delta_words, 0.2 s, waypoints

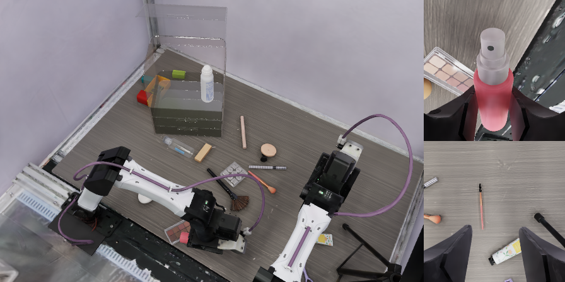R 328 989 506, 40 64 65, 85 -1 -52, 51. L -40 1148 394, 9 100 0, -23 2 -97, 31. Camera 1215, 0 84 54, 100 0 0

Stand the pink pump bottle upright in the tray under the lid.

R open 1 L left 4 up 27 away 41 tipnear 2 ccw 11 tipright 10 close 20
